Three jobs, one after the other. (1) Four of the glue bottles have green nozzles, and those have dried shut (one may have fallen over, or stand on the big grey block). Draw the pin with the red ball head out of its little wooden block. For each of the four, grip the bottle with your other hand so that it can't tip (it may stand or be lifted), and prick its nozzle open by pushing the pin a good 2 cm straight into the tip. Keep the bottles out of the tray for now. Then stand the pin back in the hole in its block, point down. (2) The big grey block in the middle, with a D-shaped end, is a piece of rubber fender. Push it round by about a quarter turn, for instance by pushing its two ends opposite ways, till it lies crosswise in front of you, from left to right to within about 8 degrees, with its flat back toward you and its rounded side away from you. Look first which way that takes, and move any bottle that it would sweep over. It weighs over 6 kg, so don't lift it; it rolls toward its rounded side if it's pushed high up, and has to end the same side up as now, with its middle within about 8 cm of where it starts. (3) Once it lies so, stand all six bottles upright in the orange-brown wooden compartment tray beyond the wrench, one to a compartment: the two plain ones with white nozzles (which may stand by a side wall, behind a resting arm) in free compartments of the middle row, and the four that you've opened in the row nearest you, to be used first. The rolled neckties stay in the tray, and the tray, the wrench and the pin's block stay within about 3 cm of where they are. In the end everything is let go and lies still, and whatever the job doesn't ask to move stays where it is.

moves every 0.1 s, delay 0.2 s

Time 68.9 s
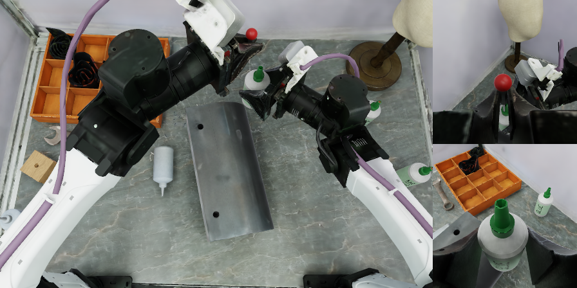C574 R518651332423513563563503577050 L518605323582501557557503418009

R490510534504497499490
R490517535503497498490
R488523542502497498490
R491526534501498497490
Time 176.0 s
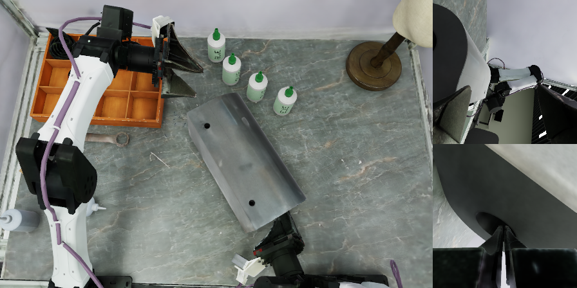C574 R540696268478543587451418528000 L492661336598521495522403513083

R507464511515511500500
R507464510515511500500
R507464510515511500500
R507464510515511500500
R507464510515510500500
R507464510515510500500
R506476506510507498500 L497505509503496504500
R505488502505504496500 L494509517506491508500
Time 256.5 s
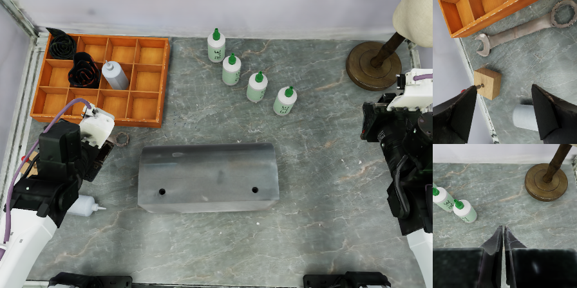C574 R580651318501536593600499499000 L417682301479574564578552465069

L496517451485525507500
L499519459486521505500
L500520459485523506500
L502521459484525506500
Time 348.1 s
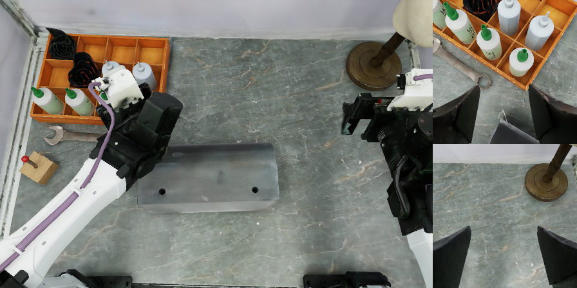C574 R580651318501536593600499499084 L452669322456549576587503548061

L510480472504524499500
L511480478504523499500
L513484483503522499500
L513491488501519500500
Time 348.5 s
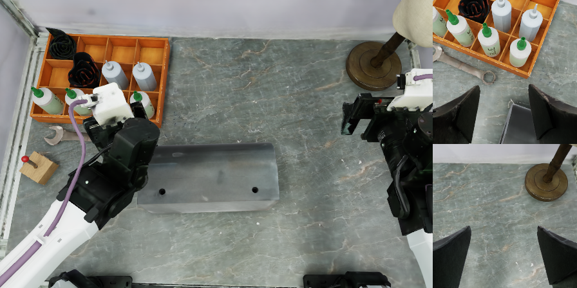C574 R580651318501536593600499499084 L451661311473545585596501530061

L513494490500518500500
L512496492500516499500
L511497492500515499500
L509495493501513498500
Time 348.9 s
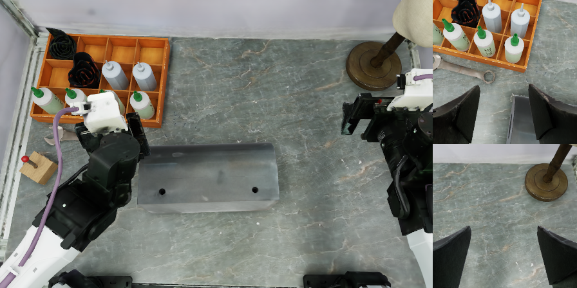C574 R580651318501536593600499499084 L452658307485545588599502516061

L509495494501513498500
L507495494501512499500
L507497495501511499500
L508499497501509499500
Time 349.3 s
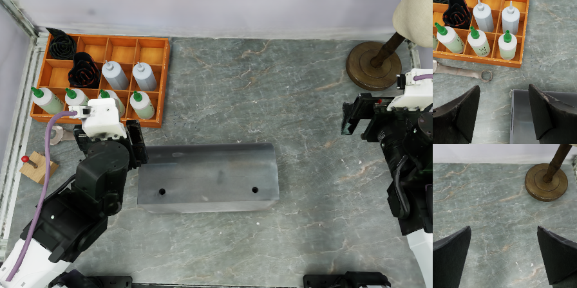C574 R580651318501536593600499499084 L453657305492544589600502507061

L508501498500507499500
L507502500500505498500
L507502500500504498500
L506502500500504498500
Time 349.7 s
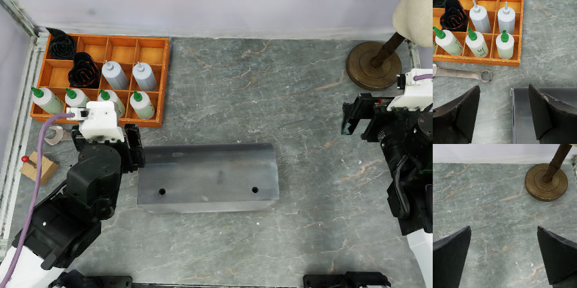C574 R580651318501536593600499499084 L453655304497544590600503502061

L506502500500504498500
L505501500501503498500
L504500501
L503497502
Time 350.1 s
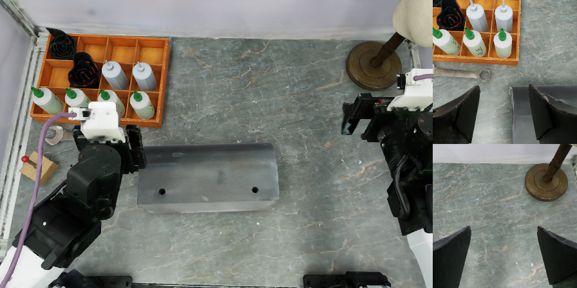C574 R580651318501536593600499499084 L454656304499545589600503500061

L502496502
L501497501
hold
hold
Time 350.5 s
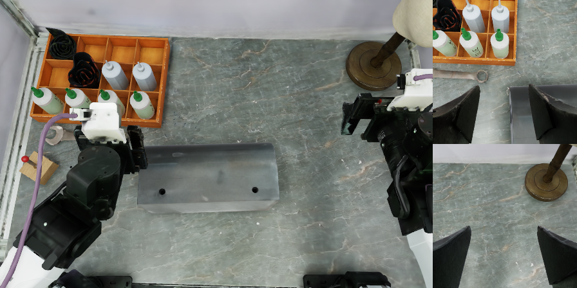C574 R580651318501536593600499499084 L455656304501544590600501498061

hold
hold
hold
hold
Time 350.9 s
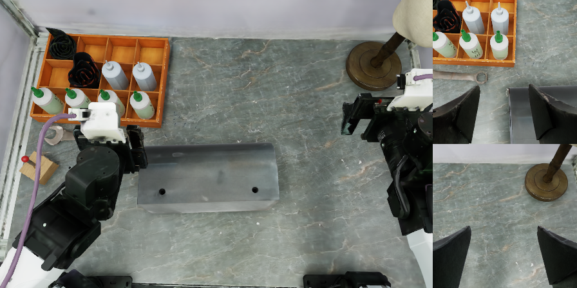C574 R580651318501536593600499499084 L455656304501543590600501498061

hold
hold
hold
hold
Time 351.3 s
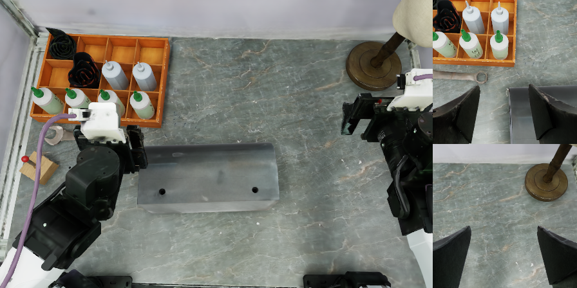C574 R580651318501536593600499499084 L455656304501543590600501498061

hold
hold
hold
hold
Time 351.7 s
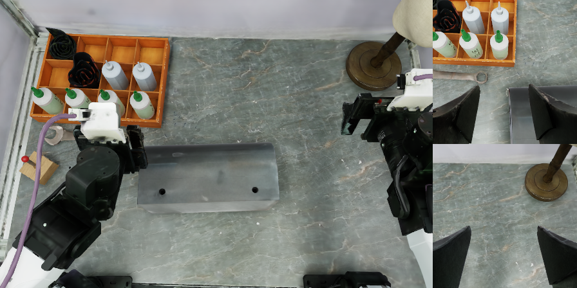C574 R580651318501536593600499499084 L455656304501543590600501498061

hold
hold
hold
hold
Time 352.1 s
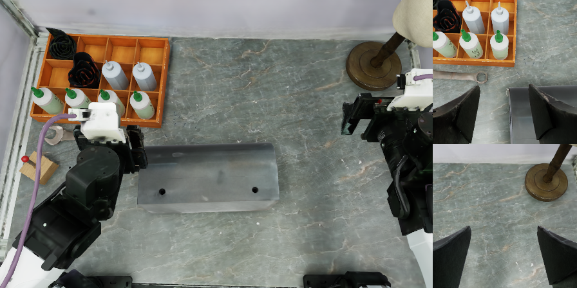C574 R580651318501536593600499499084 L455656304501543590600501498061

done
